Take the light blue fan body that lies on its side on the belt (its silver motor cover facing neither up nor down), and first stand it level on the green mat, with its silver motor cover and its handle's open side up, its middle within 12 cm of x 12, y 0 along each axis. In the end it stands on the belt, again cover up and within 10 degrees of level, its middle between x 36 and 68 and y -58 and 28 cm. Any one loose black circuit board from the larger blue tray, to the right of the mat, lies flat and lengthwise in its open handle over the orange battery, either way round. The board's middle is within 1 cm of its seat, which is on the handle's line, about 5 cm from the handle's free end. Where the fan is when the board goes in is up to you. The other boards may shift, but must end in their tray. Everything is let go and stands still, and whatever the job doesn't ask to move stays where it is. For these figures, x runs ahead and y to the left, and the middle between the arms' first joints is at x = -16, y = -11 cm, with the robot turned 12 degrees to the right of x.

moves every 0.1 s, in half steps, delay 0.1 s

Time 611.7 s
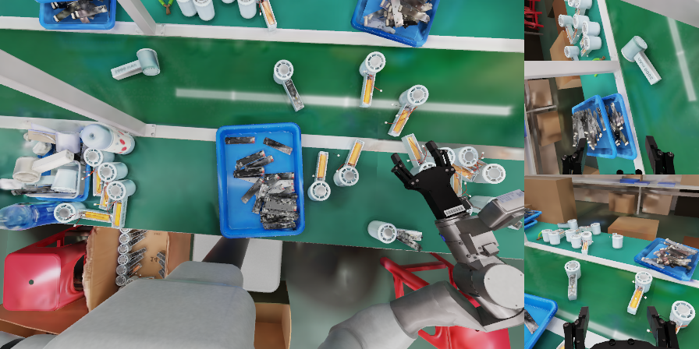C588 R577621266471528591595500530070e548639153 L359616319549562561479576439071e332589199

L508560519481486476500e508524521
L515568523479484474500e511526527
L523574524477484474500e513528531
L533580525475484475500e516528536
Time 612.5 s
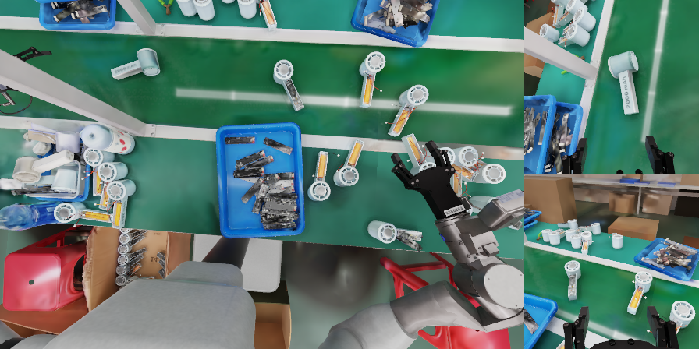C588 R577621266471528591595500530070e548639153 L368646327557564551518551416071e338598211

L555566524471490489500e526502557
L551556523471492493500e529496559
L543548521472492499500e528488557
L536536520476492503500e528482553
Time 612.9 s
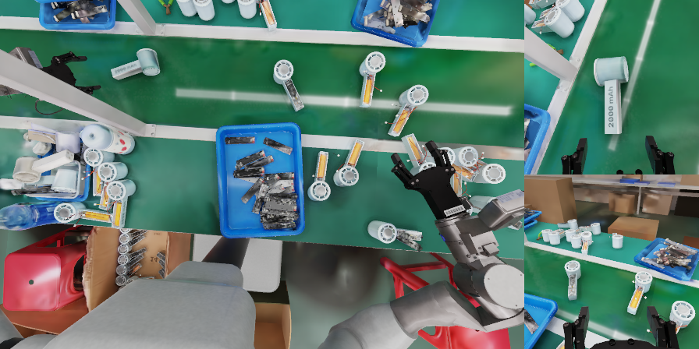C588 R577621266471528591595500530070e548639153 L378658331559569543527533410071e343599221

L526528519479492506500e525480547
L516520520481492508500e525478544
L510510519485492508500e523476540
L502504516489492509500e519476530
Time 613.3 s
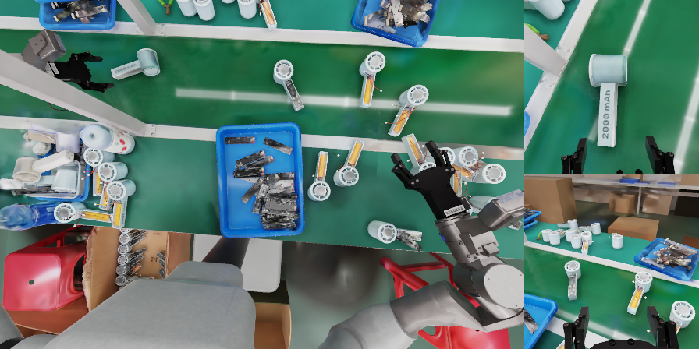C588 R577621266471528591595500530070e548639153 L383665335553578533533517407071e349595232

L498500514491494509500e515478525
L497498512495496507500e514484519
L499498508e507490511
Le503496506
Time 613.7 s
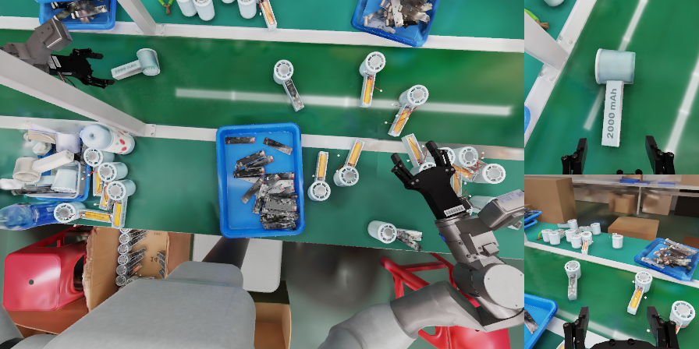C588 R577621266471528591595500530070e548639153 L383665337548582531536514408071e351591236

hold
hold
hold
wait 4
L506510503498498500479
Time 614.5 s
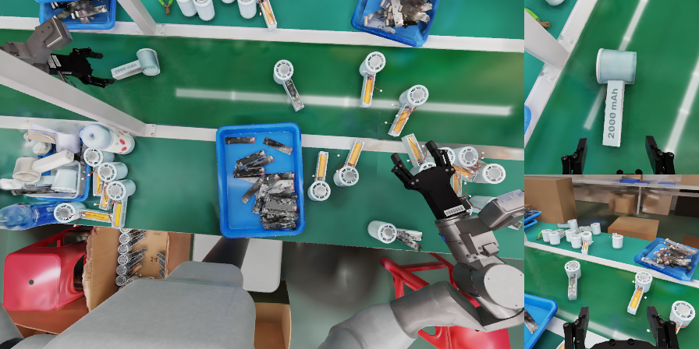C588 R577621266471528591595500530070e548639153 L383665337547583531536514408071e352591237

L511518509498498500479
L515524508500500500486
L508520503
L506520501
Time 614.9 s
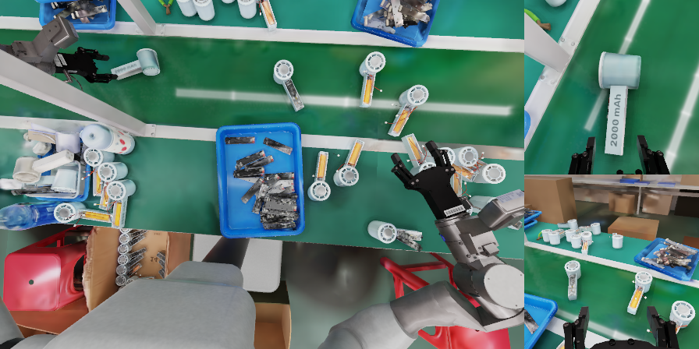C588 R577621266471528591595500530070e548639153 L385668339547582531536514408050e354592239

L508520503
L510522503
L508522501
L506520503
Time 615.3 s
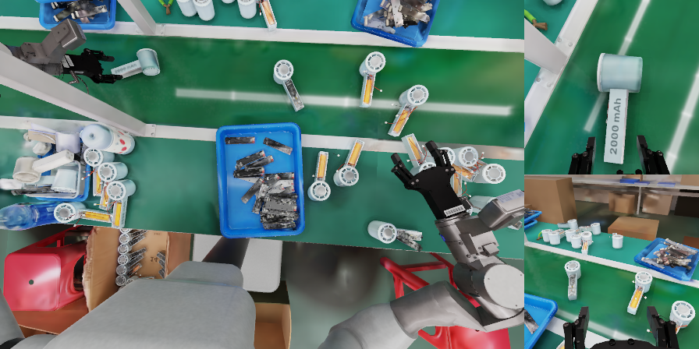C588 R577621266471528591595500530070e548639153 L387671341547582531536514408050e356594240

L506518501
L506516501
L506516501
L504514502
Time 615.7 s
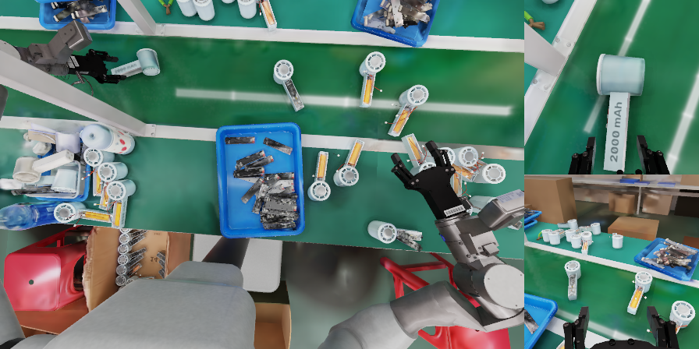C588 R577621266471528591595500530070e548639153 L388673341547582531536514408050e358595241

L502510498
L502510498
L504510500
L504512500
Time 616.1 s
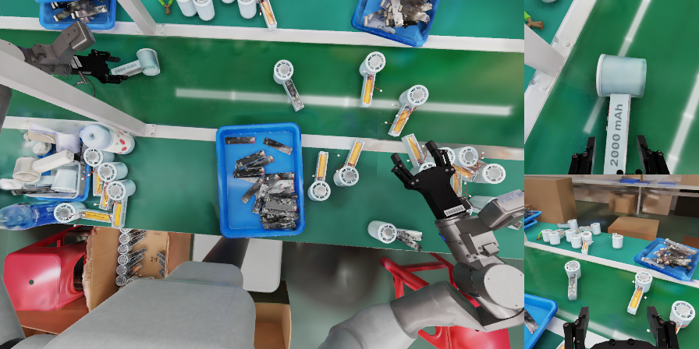C588 R577621266471528591595500530070e548639153 L389675342547582531536514408050e359596242

L504512500
L502512498
L504510498
L504510500
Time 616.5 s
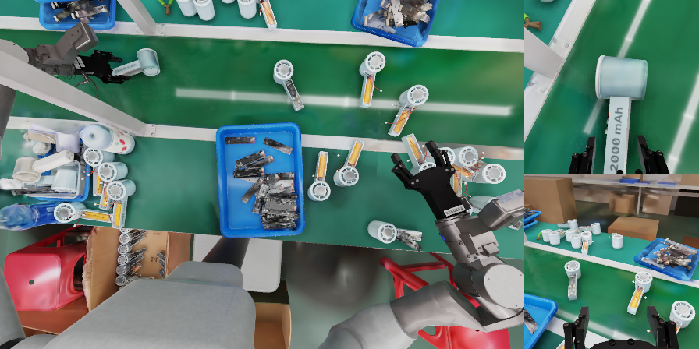C588 R577621266471528591595500530070e548639153 L389676342547582531536514408050e360596243

L504510500
L502512500
L502512498
L504512498
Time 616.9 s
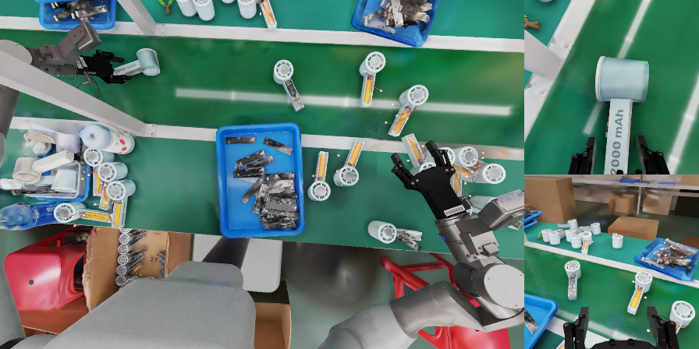C588 R577621266471528591595500530070e548639153 L390677343547582531536514408050e361597243

L504510500
L502508500
L500506498498500500460
L500506496498500500460
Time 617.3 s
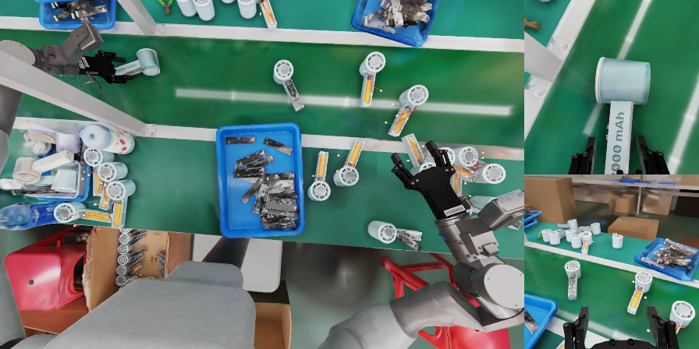C588 R577621266471528591595500530070e548639153 L391678343547582532536514408050e362597244

L500504496498500500463
L500504496498500500474
L500504496500500500474
L500504496500500500474
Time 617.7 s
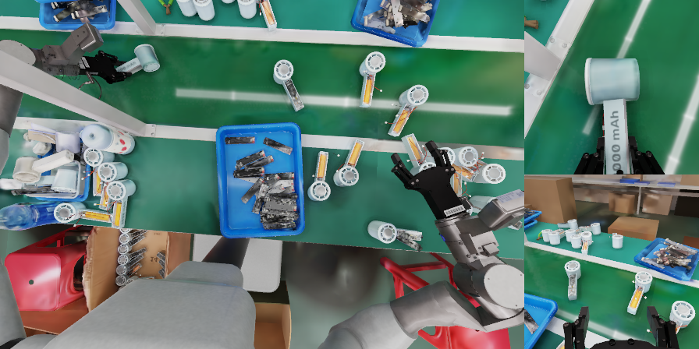C588 R577621266471528591595500530070e548639153 L391678343547583531536514408027e363597244

L500502498
hold
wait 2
L498490496
L495480494
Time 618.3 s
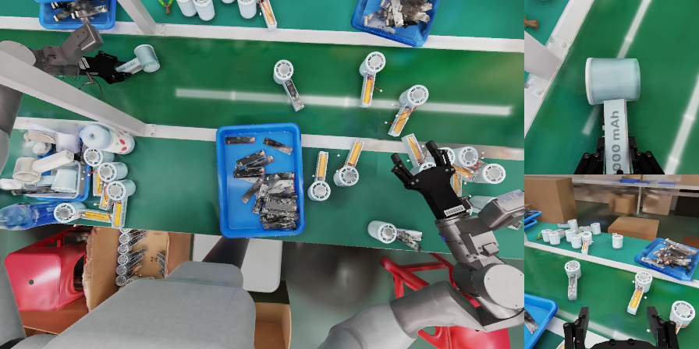C588 R577621266471528591595500530070e548639153 L390678343547583531537514408027e362597243

L481454488504502500490
L470430485510504499490
L447418472522508500490
L435416459528512499490
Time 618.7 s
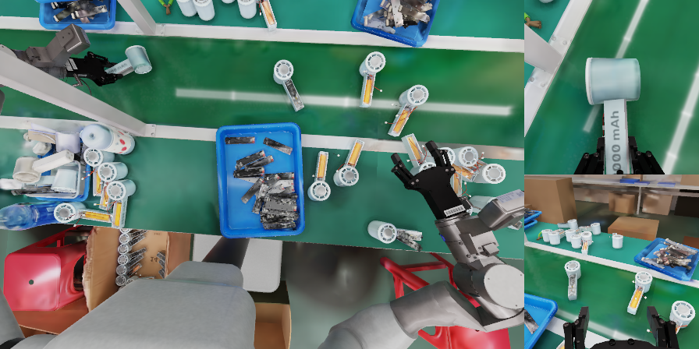C588 R577621266471528591595500530070e548639153 L386671339548582533535517408027e353593237

L422418446530514499490
L424422446532514498490
L421424444532514500490
L421426444532514500490
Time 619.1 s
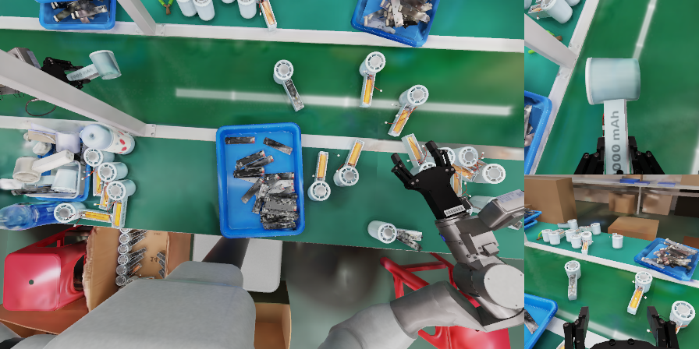C588 R577621266471528591595500530070e548639153 L373657330552574542527533410027e340588221

L425426444534512498490
L429428441534512498490
L447434437536512498490
L459436436538510496490
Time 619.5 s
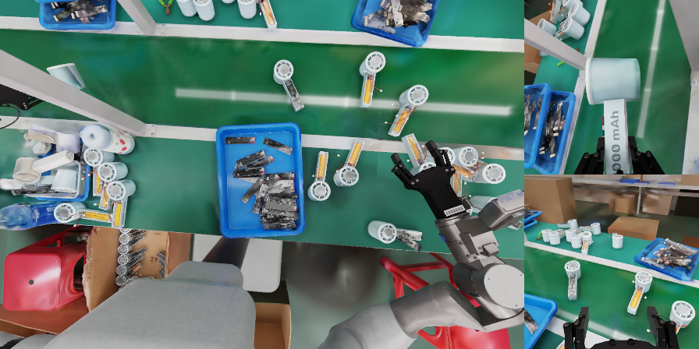C588 R577621266471528591595500530070e548639153 L357642316558561554517556419027e332581202

L472444429536512496490
L474448428536512498490
L488446427530514501490
L502442425525518503490
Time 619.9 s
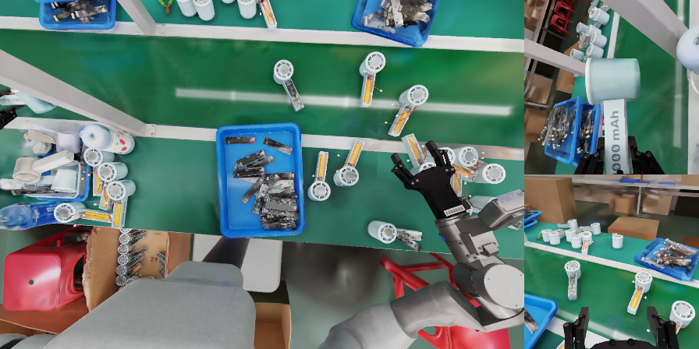C588 R577621266471528591595500530070e548639153 L351630302564545562511575435027e331575188

L526434429515524510490
L544428429508528517490
L559418429506532521490
L561418429504532522490
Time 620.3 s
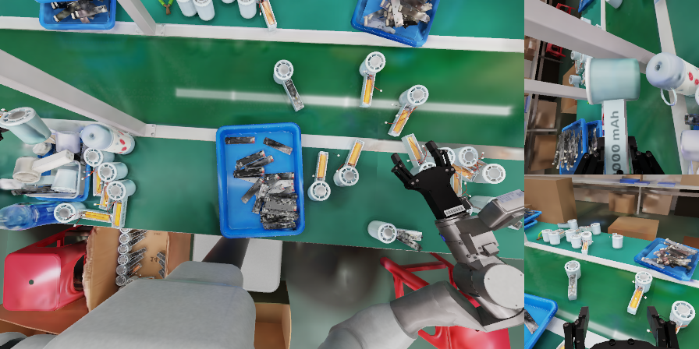C588 R577621266471528591595500530070e548639153 L357620286570548553492579439027e332570177

L563418429505532524490
L560422427505532524490
L559426429502532522490e510490467
L555432434502530522490e509492475
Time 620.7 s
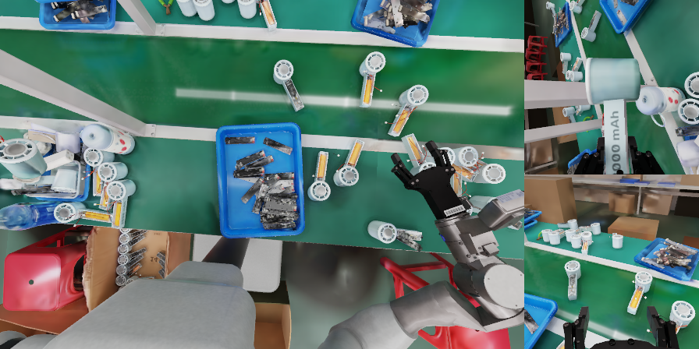C588 R577621266471528591595500530070e548639153 L367607273572558539469577444027e334565169

L543444455506522515490
L529460469505516511490
L514484484501508506490
L506490497
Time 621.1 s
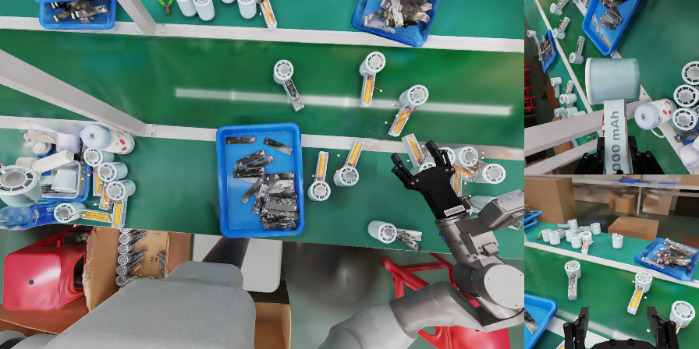C588 R577621266471528591595500530070e548639153 L376598262570566527451572451027e335563165

L502496500
L502494500
L502494500
L502496502
L502496500
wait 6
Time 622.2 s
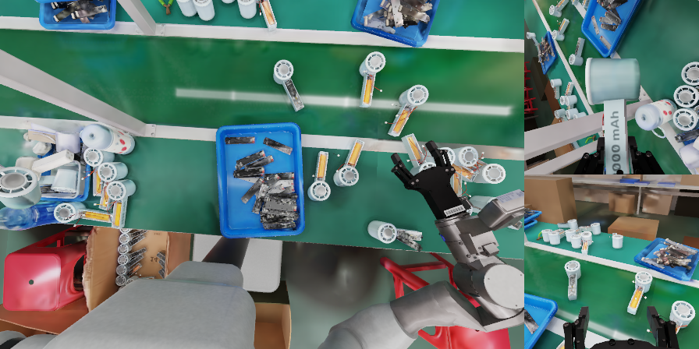C588 R577621266471528591595500530070e548639153 L376597262569567527450572451027e336563165

L502504502e500500502
L511512507498502502490e497496512
L523530511492506505490e493492527
L538546516489508507490e490492541
L548560517487510508490e490492551
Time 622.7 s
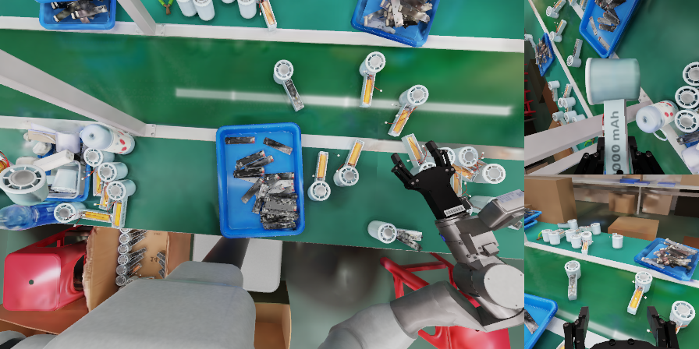C588 R577621266471528591595500530070e548639153 L378599263569568525449571451027e335562167

L560570515485514508490e489496562
L568582515485514506490e488504570
L578590510486514504490e490516570
L583596503488514501490e491526567
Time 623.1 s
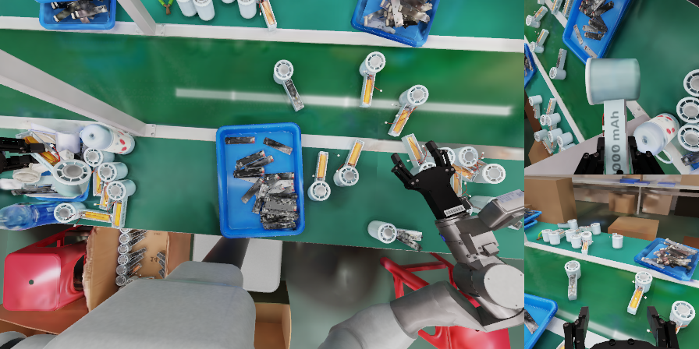C588 R577621266471528591595500530070e548639153 L391614268567574513441563450027e333562180

L588596496490514497490e493538565
L589594490493512495490e494548557
L587590486495510491490e497556547
L584582481497506488490e498562534
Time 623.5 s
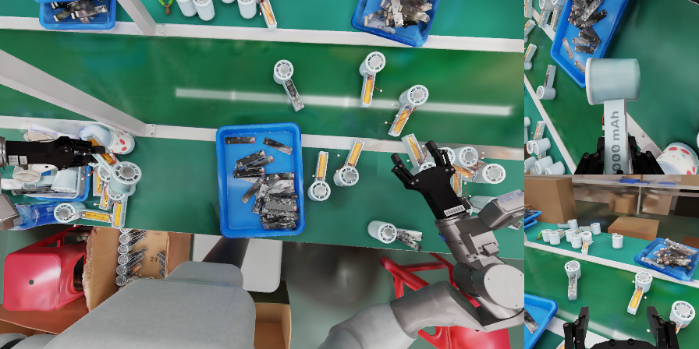C588 R577621266471528591595500530070e548639153 L408632268568573505437562453027e331570192

L578574479498502486490e500564520
L572560480500500484490e501562510
L561546485502496486490e502560500
L548544483501494488490e503560488
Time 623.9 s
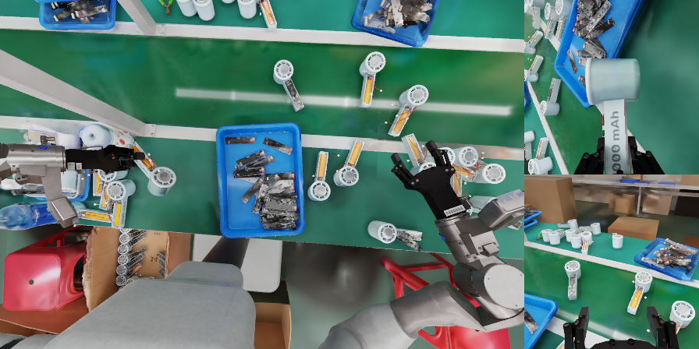C588 R577621266471528591595500530070e548639153 L423645266575566505443568454027e331581196

L538540484501492488490e504552481
L528530485501494490490e504538481
L519518490501494494490e502526486
L511512495502496496490e503516490
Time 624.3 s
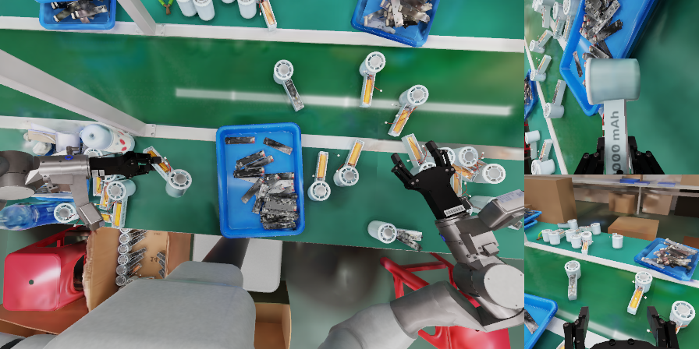C588 R577621266471528591595500530070e548639153 L430651265579560510450573453027e332590194

L506506495e502508496
L502504496
L500504498
L500504498
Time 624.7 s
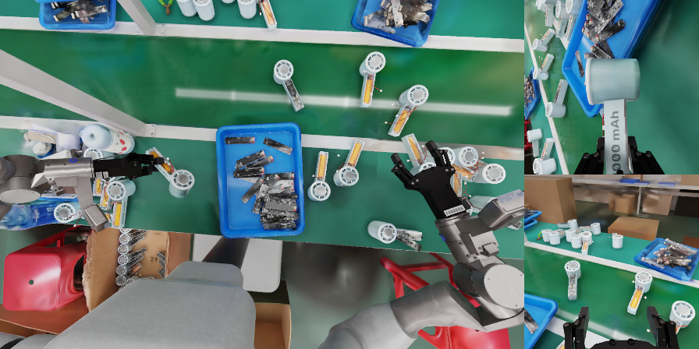C588 R577621266471528591595500530070e548639153 L431651264580559512452574453027e332591193

L500504498
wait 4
R490502501498496504500
R480502500497494506500
R460504500491488513500e526478477
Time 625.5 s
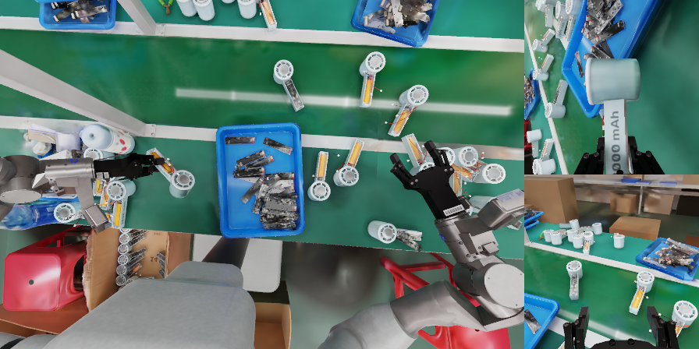C588 R576622266469528591595502532070e548639153 L431652264580559512452574453027e332592192

R442506500488480519500e537468474
R434516499484476520500
R432516500484478522500
R430512502485478524500e536474494
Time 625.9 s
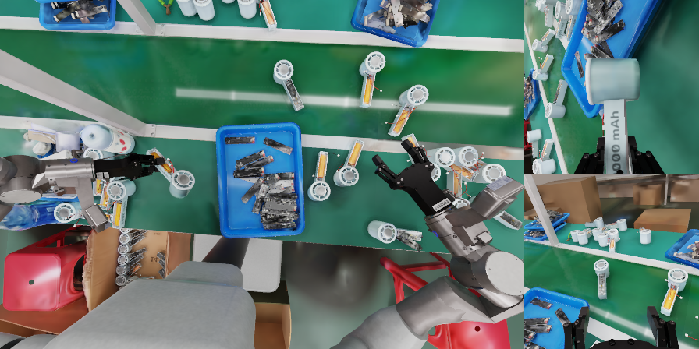C588 R565623266454530583589518543070e554635150 L431652264580559512452574453027e332592192

R428508502485476524500e542470493
R432518500482476522500
R432514500484476522500
R430508502485476524500e534480512
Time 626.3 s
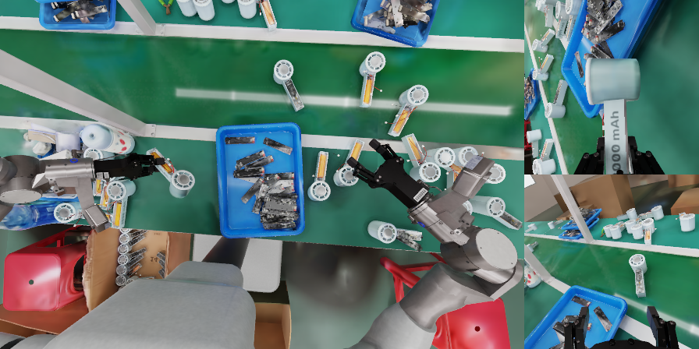C588 R550625267436529571576537554070e560631151 L431652264580559512452574453027e332592192

R428506504487476524500e538476514
R432516500484478518500
R431516498483480514500
R431508496487484506500
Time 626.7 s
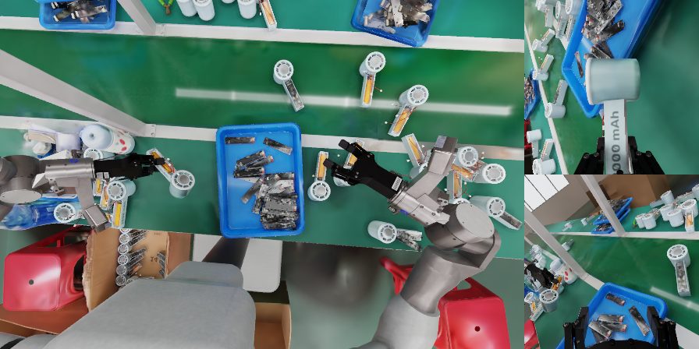C588 R536626266421524556559554560070e565627154 L431652264580559512452574453027e332592192

R431508492488486499500e523480506
R428506488489488495500e525476503
R430516484487488489500
R428512484487488489500
